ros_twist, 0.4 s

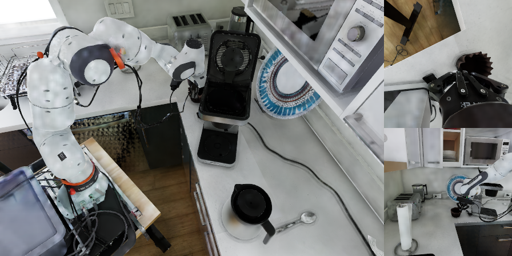R 649 -16 65, 13 9 -99, 83 54 15, 1. Camera 39 -602 873, 43 44 -79, 71 -70 0

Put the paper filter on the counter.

twist: {linear: {x: 0.000, y: 0.000, z: -0.024}, angular: {x: 0.00, y: 0.00, z: 0.00}}
gripper: {position: 0.000}
